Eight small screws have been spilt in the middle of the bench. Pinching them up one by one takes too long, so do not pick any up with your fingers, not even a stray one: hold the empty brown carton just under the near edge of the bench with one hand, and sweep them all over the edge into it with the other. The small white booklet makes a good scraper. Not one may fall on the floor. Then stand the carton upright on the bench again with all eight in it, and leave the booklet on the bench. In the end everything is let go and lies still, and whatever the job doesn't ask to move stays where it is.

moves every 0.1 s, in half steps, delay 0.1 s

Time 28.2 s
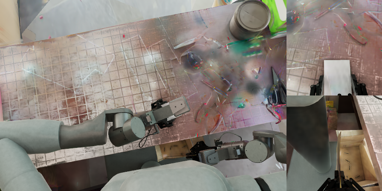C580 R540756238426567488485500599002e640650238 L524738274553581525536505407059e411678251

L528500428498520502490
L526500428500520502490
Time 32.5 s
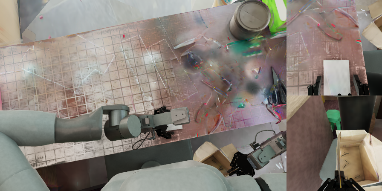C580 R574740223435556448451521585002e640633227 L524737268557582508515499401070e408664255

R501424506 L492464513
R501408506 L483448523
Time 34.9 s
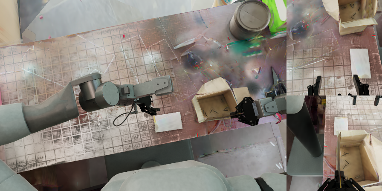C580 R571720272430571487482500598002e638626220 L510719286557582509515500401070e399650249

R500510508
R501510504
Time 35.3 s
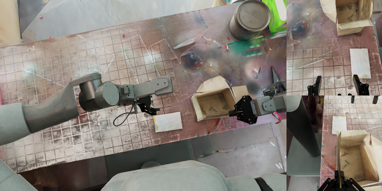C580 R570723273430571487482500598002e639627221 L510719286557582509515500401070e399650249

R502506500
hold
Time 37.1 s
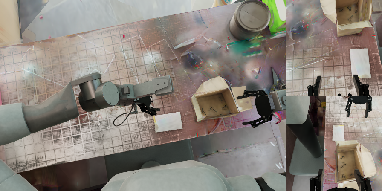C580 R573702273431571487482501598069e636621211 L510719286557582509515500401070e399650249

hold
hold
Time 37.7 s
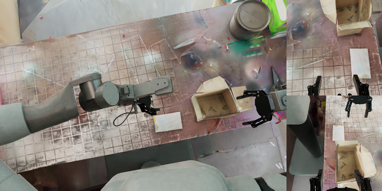C580 R573702273431571487482500598069e636621211 L510719286557582509515500401070e399650249

hold
hold
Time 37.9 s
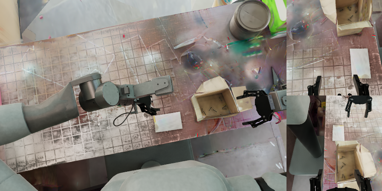C580 R573702273431571487482500598069e636621211 L510719286557582509515500401070e399650249

hold
hold
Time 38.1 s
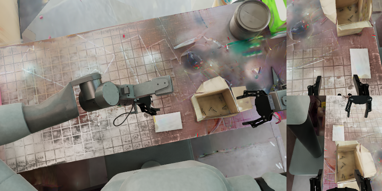C580 R573702273431571487482500598069e636621211 L510719286557582509515500401070e399650249

done
